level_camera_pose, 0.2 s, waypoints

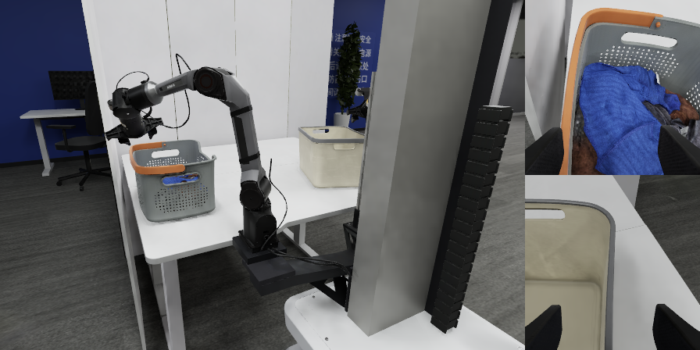R 431 199 1358, -8 57 82, 99 -2 11, 61. L -398 206 974, -22 58 79, 89 -21 40, 61. Camera 474, 0 32 95, 100 0 0
R608550590492557582599498511061 L400552493478558579589479540061

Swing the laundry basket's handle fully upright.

R608550590492556582599498511060 L395554492478554581589477540060
